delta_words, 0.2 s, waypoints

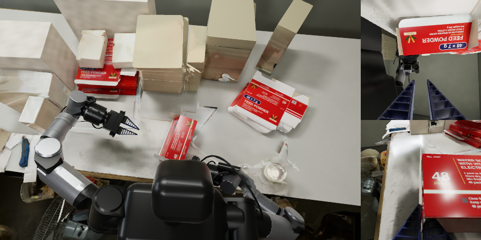R -7 1122 173, -88 36 30, 32 -1 95, 5. L -191 1000 303, 86 42 -29, 32 0 95, 23. Camera 1175, 1 94 34, 100 -1 0

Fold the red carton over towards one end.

R right 6 down 5 near 3 tipnear 1 close 5 L right 1 tipaway 0 close 1
